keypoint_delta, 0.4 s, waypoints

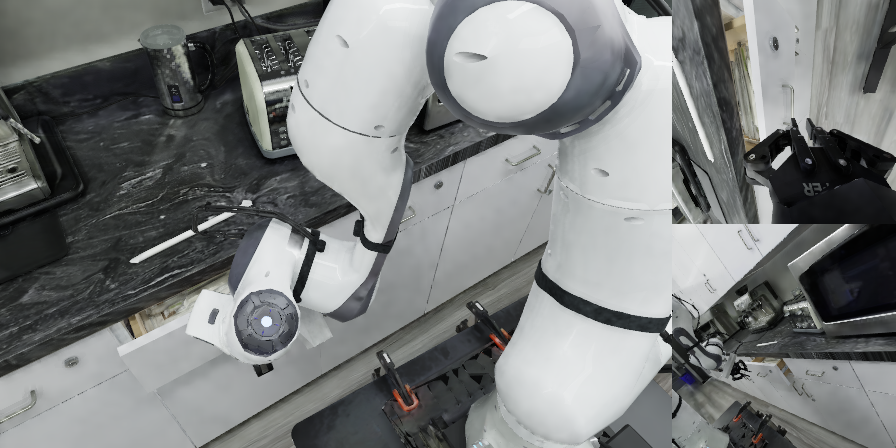R -157 760 398, -24 88 41, 44 48 -76, 22. Camera 702, 0 76 65, 100 0 0

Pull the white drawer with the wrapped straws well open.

R489511501491493505497500501
